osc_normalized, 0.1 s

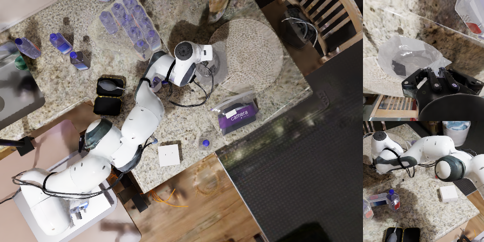R 830 213 131, 32 8 -94, -25 97 0, 22. Camera 506 -128 1570, 6 9 -99, 84 -55 0

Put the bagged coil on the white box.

[0.000, 0.000, 0.000, -0.001, 0.005, -0.001, 1.00]
